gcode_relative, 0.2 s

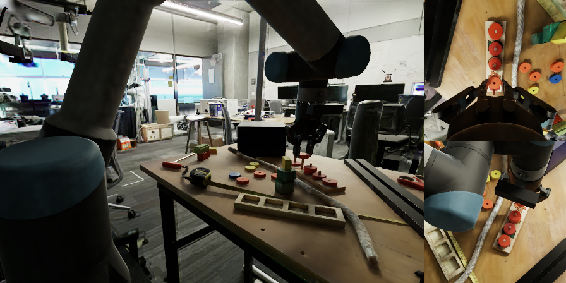R 631 18 72, 5 10 -99, -89 46 0, 33. Camera -1 -319 250, 61 76 -21, 78 -63 -2

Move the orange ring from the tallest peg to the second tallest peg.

G91 G1 X0.1 Y0.0 Z-1.5 A0.0 B0.0 C0.0 S0.0
